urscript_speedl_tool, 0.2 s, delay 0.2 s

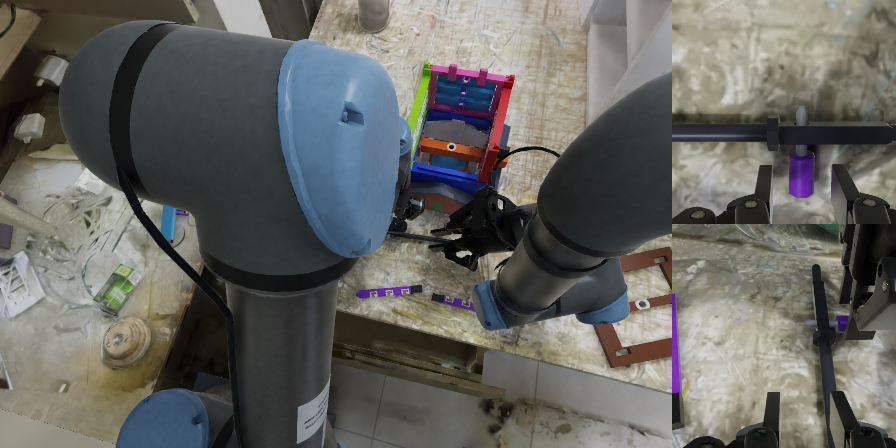R 94 826 316, -75 65 16, 21 0 98, 27. L 6 858 382, 1 100 0, -98 1 20, 32. Camera 885, -12 91 40, 99 13 0

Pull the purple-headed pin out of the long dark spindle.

speedl(in_tool([0.000, 0.000, 0.000, 0.00, 0.00, 0.00]), a=5) # right
rq_move(177) # right
speedl(in_tool([-0.002, -0.003, 0.012, 0.00, 0.00, 0.00]), a=5) # left
rq_move(161) # left
